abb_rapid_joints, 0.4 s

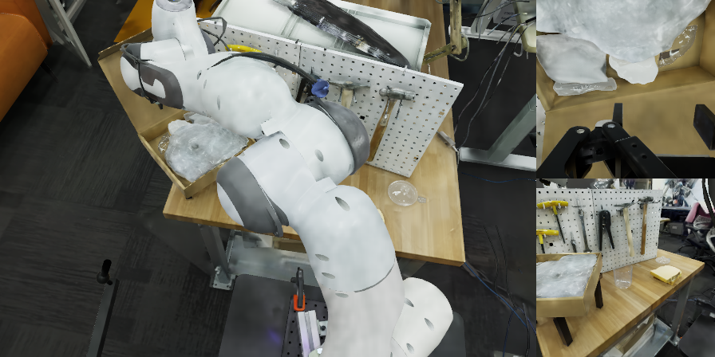R joints 50 34 -8 -84 15 131 -7, 539 549 292, 8 24 -97, -66 74 13, 65. Camera -130 162 1086, 51 9 -85, 18 -98 0
MoveAbsJ [50.0,34.1,-7.9,-84.3,15.2,130.6,-7.1], vmax, fine, tool0;
g_MoveTo 64.9;

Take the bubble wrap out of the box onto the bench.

MoveAbsJ [52.0,33.7,-8.7,-87.7,10.3,132.4,-10.4], vmax, fine, tool0;
g_MoveTo 65.4;
